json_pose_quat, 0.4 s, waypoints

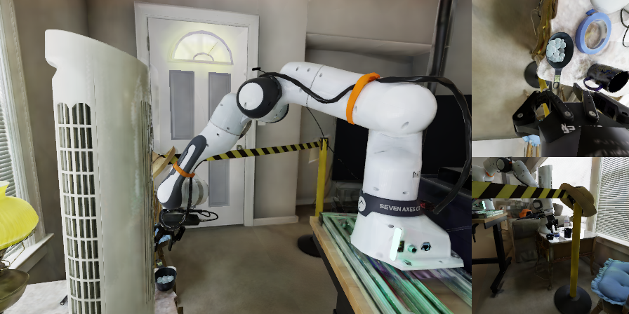R 682 -232 105, 26 6 -96, 76 60 24, 53. Camera 320 562 599, 9 -98 -16, -100 -9 -1
{"arm": {"position": [0.682, -0.232, 0.105], "rotation": [0.105, 0.439, 0.888, 0.086], "gripper": 0.053}}

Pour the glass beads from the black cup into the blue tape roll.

{"arm": {"position": [0.688, -0.234, 0.100], "rotation": [0.102, 0.452, 0.881, 0.097], "gripper": 0.052}}
